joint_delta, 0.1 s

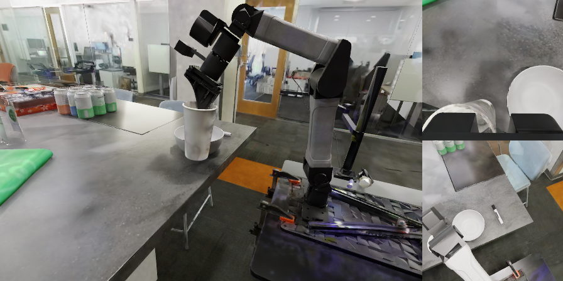R joints 16 98 115 -76 -4 6, 347 114 174, 48 21 -85, 22 -97 -11, 7. Camera 96 643 345, 36 -84 -40, -91 -41 5

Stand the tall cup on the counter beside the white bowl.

R524662668483514520493
